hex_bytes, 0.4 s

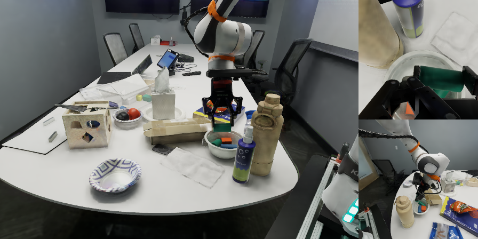R 159 336 647, 4 87 -49, -100 5 -1, 60. Camera 467, 1 44 90, 100 -3 0

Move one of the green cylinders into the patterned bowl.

8F0A6D8687F47217F0C3B
